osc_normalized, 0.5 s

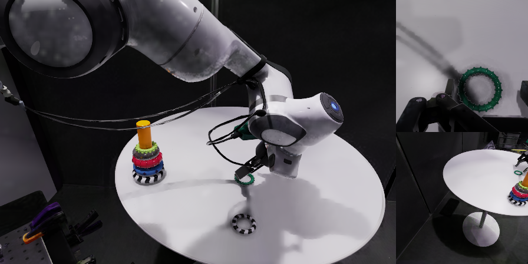R 681 -164 36, 8 57 -82, 100 -9 4, 82. Camera 178 -483 491, 60 64 -48, 73 -69 -1

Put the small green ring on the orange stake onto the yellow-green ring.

[-0.001, -0.002, -0.002, -0.003, 0.004, 0.002, -0.86]
